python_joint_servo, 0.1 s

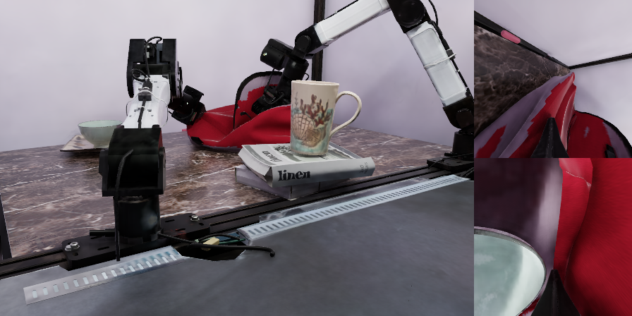R joints 36 120 93 -36 8 -76, 438 -147 66, 43 13 -89, 86 26 45, 0. L joints -27 159 138 -5 32 -57, 596 -1 82, 44 -82 -37, -11 -46 88, 0. Camera -552 563 269, 83 -49 -25, -51 -86 -1
right.servo_j([0.622, 2.100, 1.618, -0.630, 0.136, -1.330])
right.gripper.move(0.000)
left.servo_j([-0.475, 2.779, 2.411, -0.082, 0.559, -0.991])
left.gripper.move(0.000)

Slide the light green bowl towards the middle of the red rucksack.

right.servo_j([0.615, 2.094, 1.669, -0.775, 0.074, -1.257])
left.servo_j([-0.478, 2.783, 2.413, -0.093, 0.544, -0.988])
